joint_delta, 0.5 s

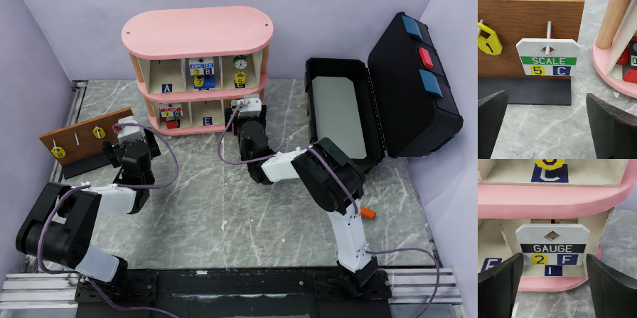R joints 39 123 64 57 34 -1, 493 -26 138, 100 9 0, 9 -100 2, 64. L joints -16 86 25 44 -39 -9, 385 301 118, 90 40 -20, 40 -92 -1, 79. Camera -185 13 961, 52 -3 -85, -2 -100 2

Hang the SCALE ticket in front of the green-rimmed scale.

R492519528493491501459 L500500500500500500501
